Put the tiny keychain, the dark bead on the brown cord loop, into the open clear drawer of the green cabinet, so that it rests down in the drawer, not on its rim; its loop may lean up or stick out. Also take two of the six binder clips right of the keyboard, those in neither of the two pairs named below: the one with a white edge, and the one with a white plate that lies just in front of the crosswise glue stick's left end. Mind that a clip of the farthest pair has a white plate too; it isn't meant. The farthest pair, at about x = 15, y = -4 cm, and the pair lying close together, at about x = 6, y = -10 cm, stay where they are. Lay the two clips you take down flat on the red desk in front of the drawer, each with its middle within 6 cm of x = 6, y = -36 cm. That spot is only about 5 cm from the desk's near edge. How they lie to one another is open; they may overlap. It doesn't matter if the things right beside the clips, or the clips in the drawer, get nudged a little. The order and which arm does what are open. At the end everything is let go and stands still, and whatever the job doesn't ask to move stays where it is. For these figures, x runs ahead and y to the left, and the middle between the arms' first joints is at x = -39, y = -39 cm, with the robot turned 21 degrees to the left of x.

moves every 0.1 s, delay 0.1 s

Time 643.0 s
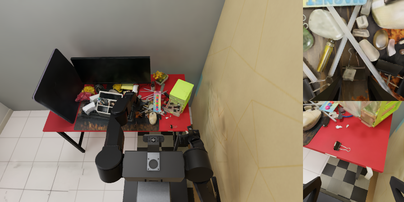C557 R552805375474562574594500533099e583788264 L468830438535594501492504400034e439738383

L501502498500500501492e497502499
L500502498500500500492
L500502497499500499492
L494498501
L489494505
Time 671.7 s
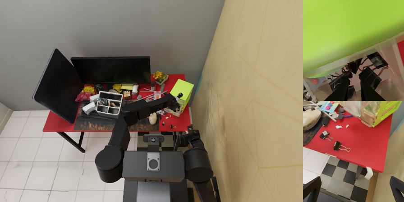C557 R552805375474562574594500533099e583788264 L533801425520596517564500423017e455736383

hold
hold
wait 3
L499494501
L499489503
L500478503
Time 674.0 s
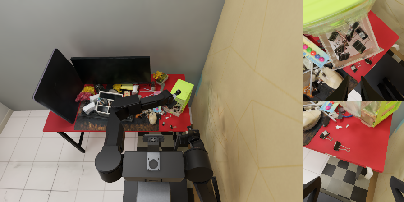C557 R552805375474562574594500533099e583788264 L526779417521597515563498422017e442724386

hold
hold
hold
hold
hold
hold
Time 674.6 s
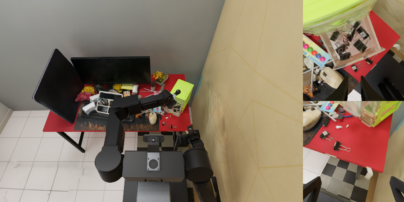C557 R552805375474562574594500533099e583788264 L525779417521596515563499422017e441724386

hold
hold
hold
hold
hold
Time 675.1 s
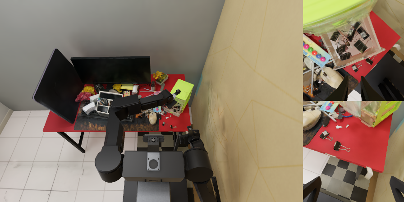C557 R552805375474562574594500533099e583788264 L525779417521596516563499422017e441724386

hold
hold
hold
hold
hold
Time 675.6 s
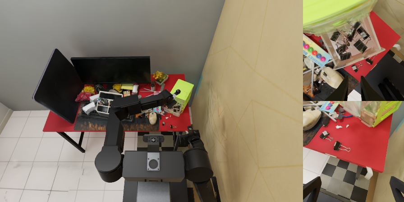C557 R552805375474562574594500533099e583788264 L525779417521596516563499422017e441724386

done
